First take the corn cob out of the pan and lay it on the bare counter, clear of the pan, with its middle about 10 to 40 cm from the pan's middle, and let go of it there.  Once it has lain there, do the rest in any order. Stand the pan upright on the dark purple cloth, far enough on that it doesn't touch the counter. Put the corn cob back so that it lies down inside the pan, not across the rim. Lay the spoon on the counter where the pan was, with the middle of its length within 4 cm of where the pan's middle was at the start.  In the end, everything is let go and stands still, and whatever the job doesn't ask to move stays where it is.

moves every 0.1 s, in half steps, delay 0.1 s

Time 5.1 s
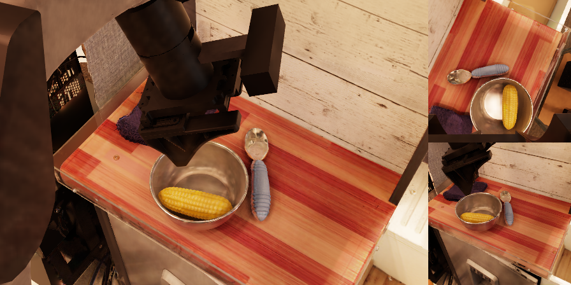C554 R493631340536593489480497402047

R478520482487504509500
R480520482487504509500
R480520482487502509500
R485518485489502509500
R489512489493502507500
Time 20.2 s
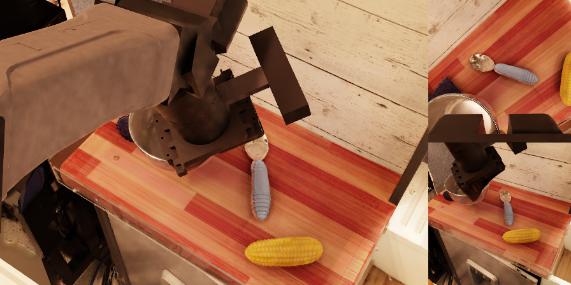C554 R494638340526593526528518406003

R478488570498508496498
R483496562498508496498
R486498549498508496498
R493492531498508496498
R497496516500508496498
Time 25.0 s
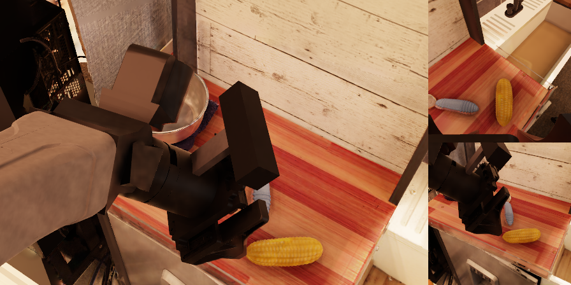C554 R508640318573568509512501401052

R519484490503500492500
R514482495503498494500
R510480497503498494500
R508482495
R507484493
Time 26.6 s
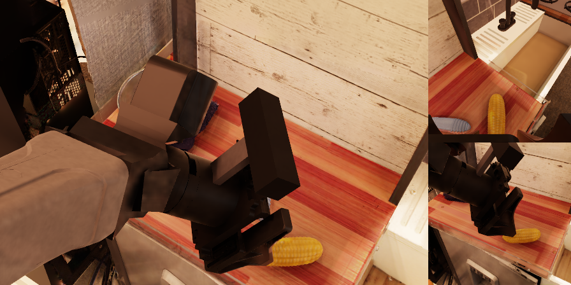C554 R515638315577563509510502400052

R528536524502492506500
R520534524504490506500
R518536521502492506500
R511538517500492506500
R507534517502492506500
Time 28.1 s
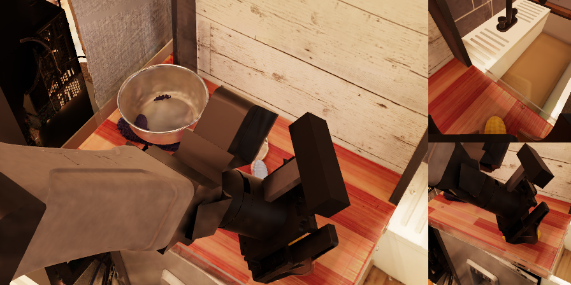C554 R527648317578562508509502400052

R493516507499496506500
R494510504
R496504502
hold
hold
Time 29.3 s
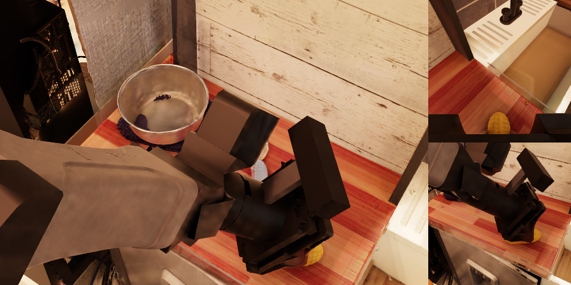C554 R526651317575565509511502401025

R500498502500500500477
R500498502500500500477
R500498502500500500477
R498472504
R497446506
R482432530502492500490
R468428551504482498490
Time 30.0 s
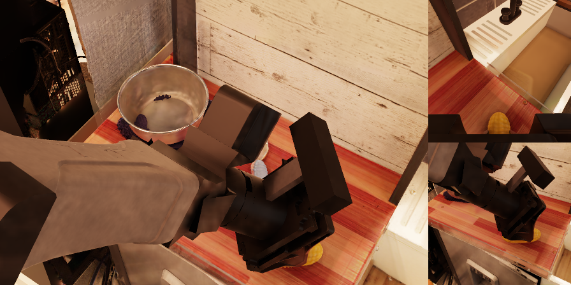C554 R525648317575566508511500401024

R458442556502478498490
R451460556500476500490
R449470556498476502490
R447468563498474500490
R448466571500472500490
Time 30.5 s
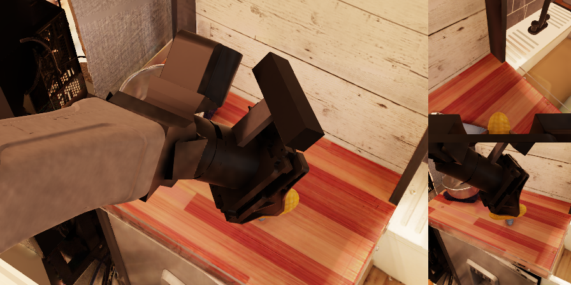C554 R518640330573565521526502404024

R448470571500470500490
R447478567496470500490
R445486567494470502490
R444488569492468503490
R445486567494468502490
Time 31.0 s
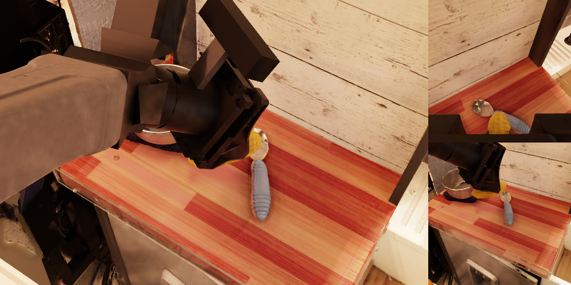C554 R508634345568563537545504411024

R446484569494468500490
R446484569494468500490
R444484569494468500490
R442490569494468500490
R442494569494466500490
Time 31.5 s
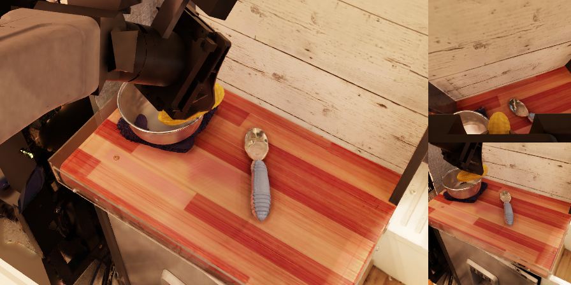C554 R498630359560564549562503421024

R443500567494468500490
R460530550494468500490
R475550532496470500490
R486562521498472500490
R489562517500476500490
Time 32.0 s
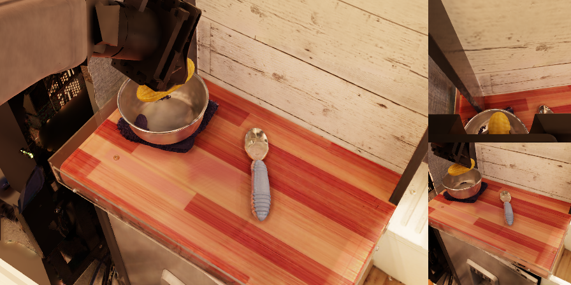C554 R490632369549565558575502434024

R491546515500482500490
R497536512504488500490
R501528510506492500490
R502532504504496500490
R504534500
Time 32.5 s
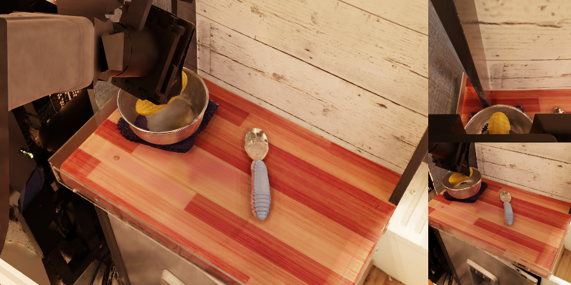C554 R488639371543565562581502442024

R504534498
R504534498500498500490
R506534498
R506532498
R506526496
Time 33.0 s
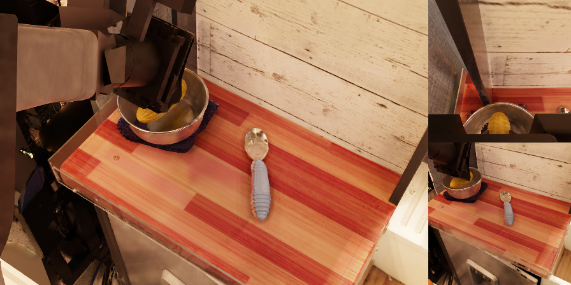C554 R487643371542565563582502443024

R506520496
R506514498
R506514498
R506516496
R506514496
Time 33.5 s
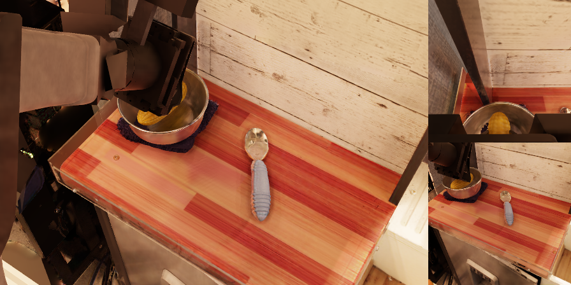C554 R488644371542565563582502443024

R504512496
R502504500
hold
hold
hold
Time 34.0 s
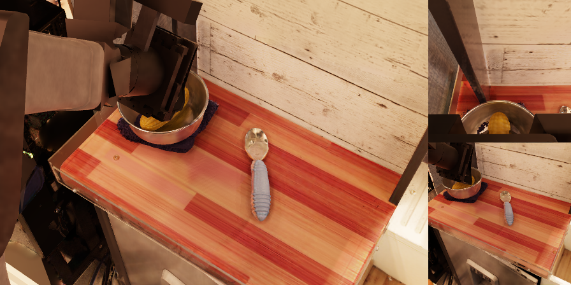C554 R488646371542565563582502443024

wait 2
R500498498500500500519
R500494500500500500519
R500454498498496500519
R500414498496492500500
R514394479492480503500
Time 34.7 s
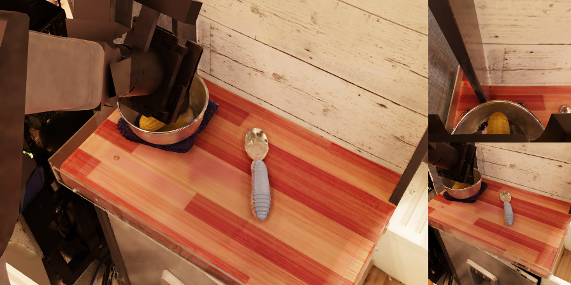C554 R488646370541567562582501443044

R529374461492470505500
R543408438490466505500
R544452422484464505500
R529492419478462506500
R521512414476460506500
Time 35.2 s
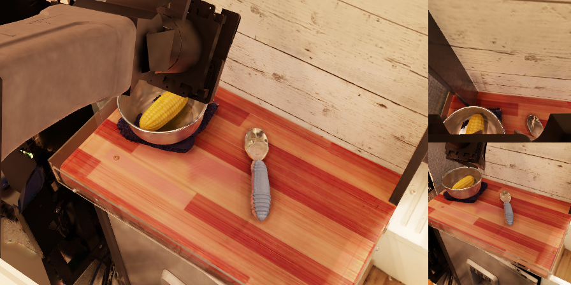C554 R499631364532568565589502454043

R517518410477460508500
R517512412481460508500
R521506414482460505500
R521502416484460505500
R515502420484462505500
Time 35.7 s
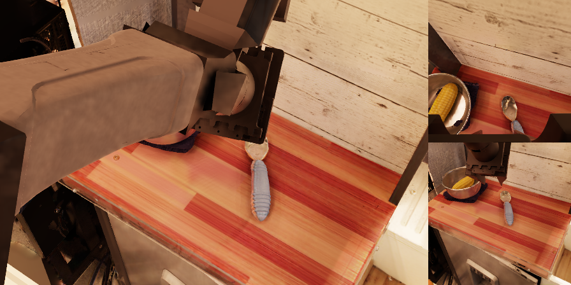C554 R509635349518577561596501471043

R501498442488470505500
R496494452490472505500
R497492460492474505500
R501490462492478505500
R507488465494484502500
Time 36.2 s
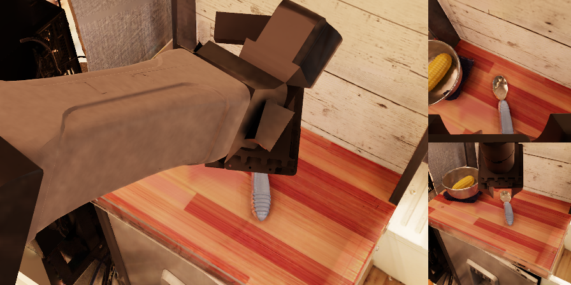C554 R513638340507581559599502485043

R504486474494484502500
R502484482496486502500
R505484486496488502500
R505486486496490502500
R505490486496490504500
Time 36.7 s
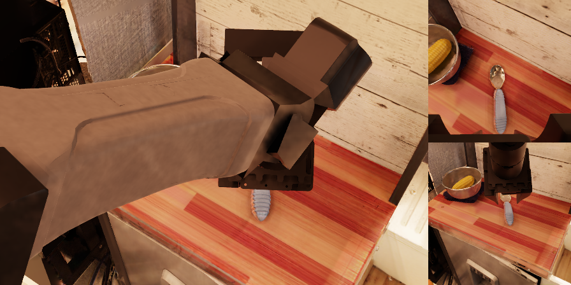C554 R515638334503582557600502492043

R503492486496492504500
R501490490496494504500
R498488496496496502500
R496486500
R496484500
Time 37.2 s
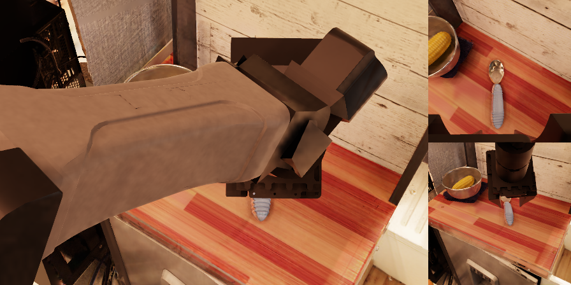C554 R517638332500583556600503496043

R496484500
R498484500
R498488502
R496494500
R494500499
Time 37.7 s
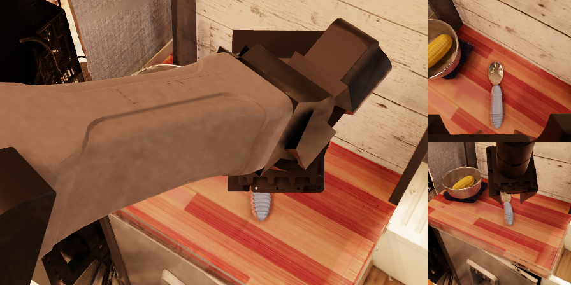C554 R517636332500583556600503496043

R496502498
hold
hold
hold
R502520522
R501538540
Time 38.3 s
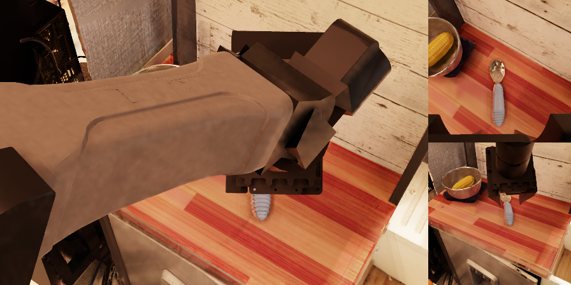C554 R516637332499584555600504496043

R504546552502498498500
R510544553506500496500
R518532547507504493500
R521524540507506491500
R519520537507506491500
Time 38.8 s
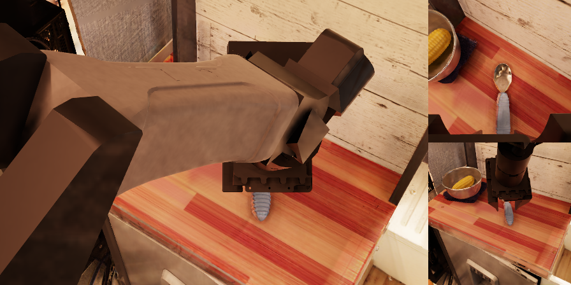C554 R515646337494585553600507500043

R517518533505506492500
R516516529505506492500
R516516523505508494500
R513516517503508494500
R511518515503508494500
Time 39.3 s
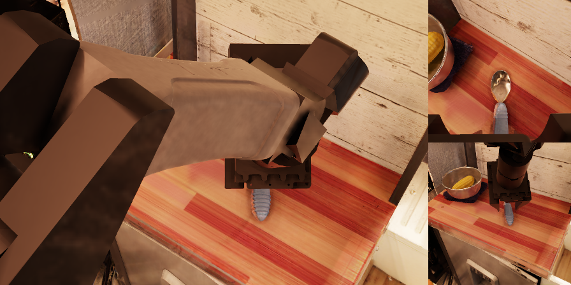C554 R516650341494584554600507500043

R507518511501506494500
R505516508501506494500
R504514504500506494500
R504514500500508496500
R502514498500508496500
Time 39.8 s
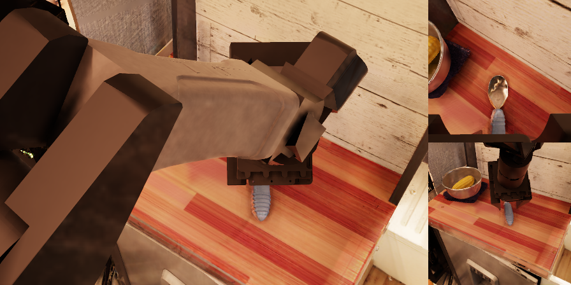C554 R516650343495583556600505500043

R502514498498508496500
R500514496498506498500
R502508498
R502504498
hold
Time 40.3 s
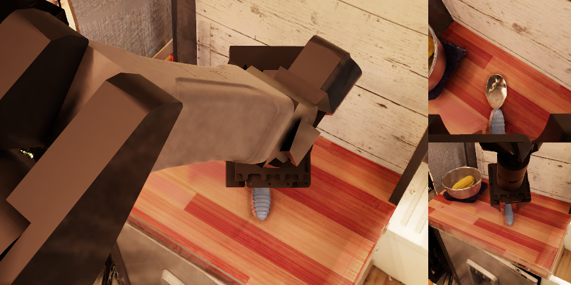C554 R517652343498583556600504498043

R500502498500500500460
R500502498500500500460
R500500498500500500472
R498500498500498500483
R498500498500498500483
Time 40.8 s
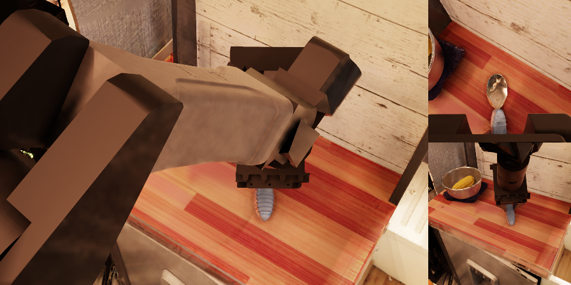C554 R517652343499583556600503497018

R498500498500498500483
R494472497
R490446495
R464438481
R441430471
R427430468
R419460463
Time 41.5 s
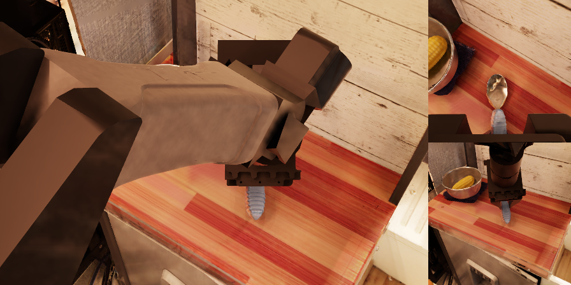C554 R512647341499583556600503498018

R425488462
R437504465494504504490
R456502476498506502490
R479498490502506498490
R494496500508504495490
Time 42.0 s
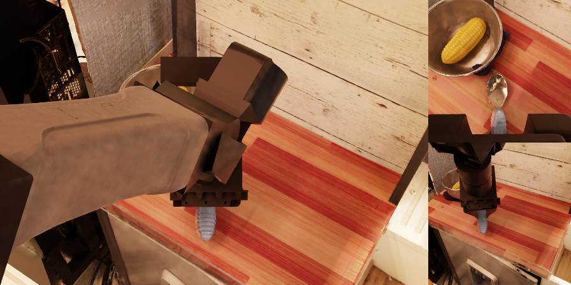C554 R498648333496585552600506499018

R505496510509504493490
R507496513509502493490
R509494513509502493490
R507496513510502495490
R505500512508502495490
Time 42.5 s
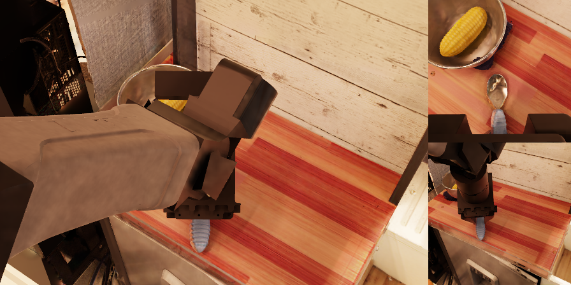C554 R497651332497585553600505498018

R505502510506502498490
R505498512506500498490
R503498510
R503496508
R500496506
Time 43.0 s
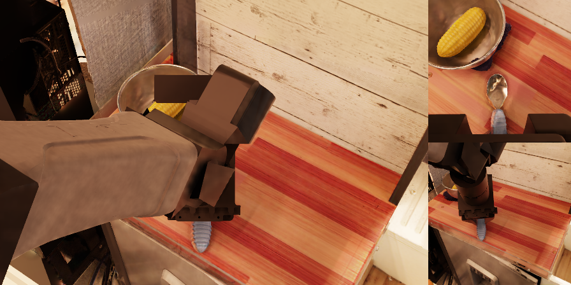C554 R498652333498584554600504497018

R500496506
R500496506
R500496506
R500496504
R500496504
R500496504
R500496504
R500496504
R500498504
R500498504
R500498502
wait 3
R500496502502500500529
R500494500500500500529
R499452482500500500527
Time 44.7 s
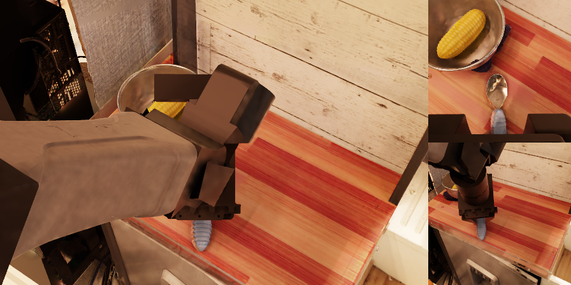C554 R498652333499584555600504497030

R497408466500500500506
R494366450
R489344445
R488394447
R478456450489496507500
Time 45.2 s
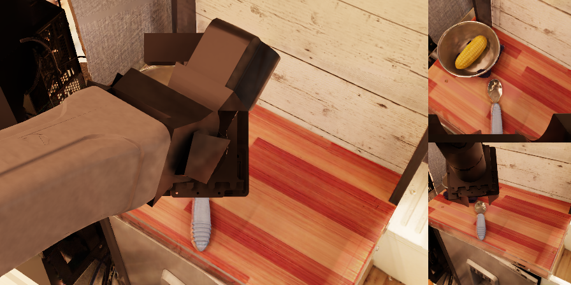C554 R499632331503580560600500496046

R474506454483496511500
R477514460485496511500
R486508471491496507500
R490506477492496505500
R492504481494496504500
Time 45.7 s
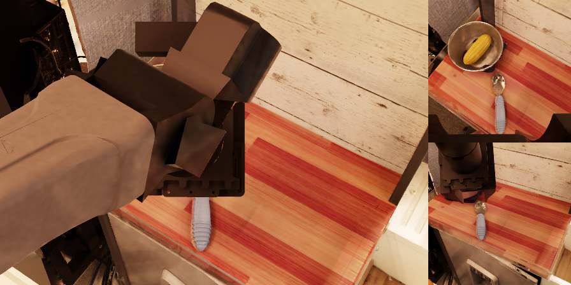C554 R497629327501582557600502496046

R495502488
R498498494
hold
R500496502
R502496504
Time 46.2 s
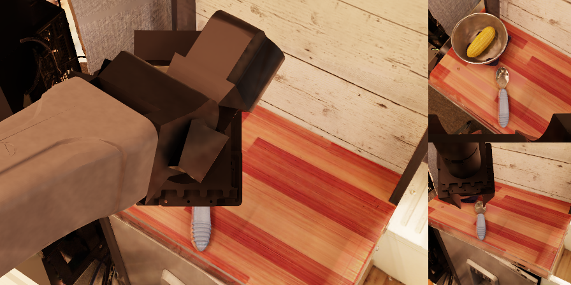C554 R496630325497584554600504498046

R502496504
R502496504
R502496504
R502496504
R502496504
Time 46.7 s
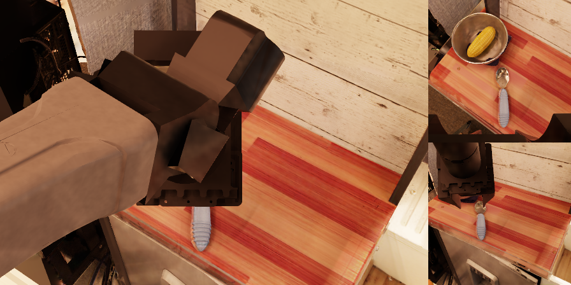C554 R495630325497584554600505498046

R502496504
R502498504
R502498504
R502498502
R502498502
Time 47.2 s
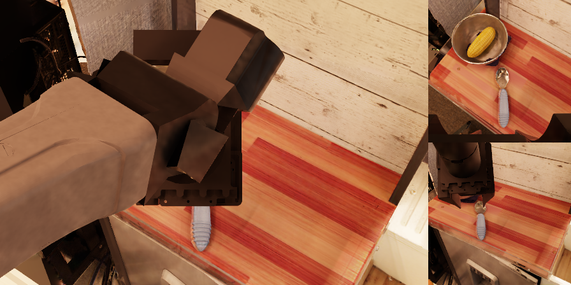C554 R495630325497584555600504498046

R502498502
R502498502
hold
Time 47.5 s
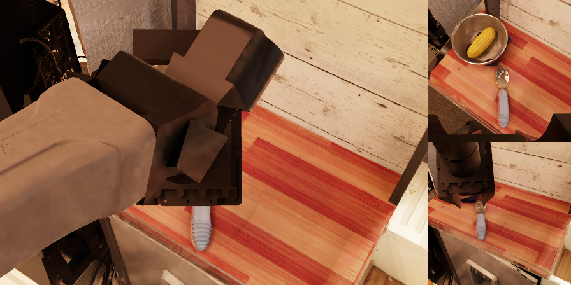C554 R496629325498584555600504498046

done
